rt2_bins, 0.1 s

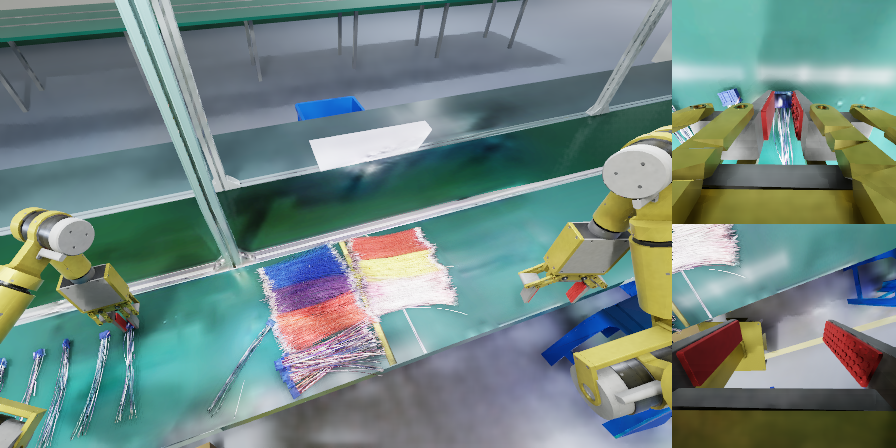R 413 -429 191, -1 -1 -100, -1 -100 1, 83. L 452 520 27, 0 0 -100, 33 -94 0, 18. Base. Camera 59 1 764, 71 0 -71, -1 -100 -1

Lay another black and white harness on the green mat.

0 128 128 128 128 128 128 0 127 128 125 128 130 129 157 128 128 128
